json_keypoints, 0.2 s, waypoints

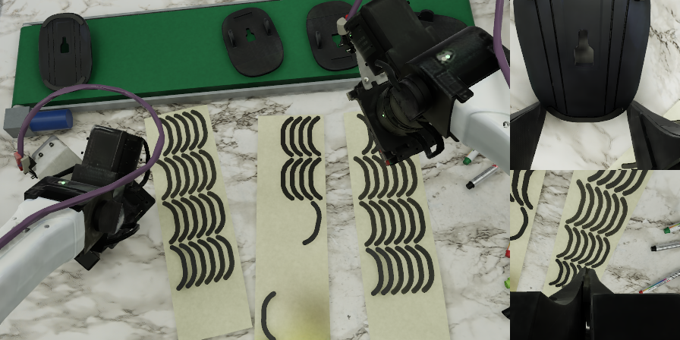R 324 -93 141, 29 13 -95, 43 -90 1, 0. L 257 300 18, 31 39 -86, 78 -63 0, 79. Camera 4 0 852, 38 10 -92, 4 -99 -9
{"right": {"points": [289.7, -109.2, 254.3, 320.1, -84.3, 140.5, 328.7, -102.3, 140.6]}, "left": {"points": [219.7, 253.2, 121.3, 296.0, 269.3, 17.5, 218.7, 331.3, 17.6]}}

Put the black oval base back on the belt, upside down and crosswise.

{"right": {"points": [289.7, -109.1, 254.2, 320.3, -84.0, 140.4, 328.9, -102.1, 140.5]}, "left": {"points": [219.0, 253.4, 129.3, 292.5, 273.7, 27.7, 227.7, 325.6, 25.2]}}
